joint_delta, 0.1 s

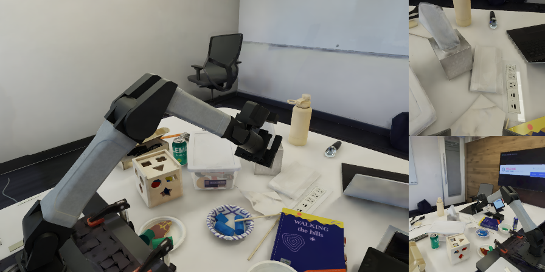R joints -10 138 104 -3 -12 -9, 612 -83 196, 80 7 -60, 9 -100 0, 74. Camera -23 -464 656, 64 63 -45, 70 -72 -2

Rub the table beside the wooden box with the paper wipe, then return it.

R499508501501496499500
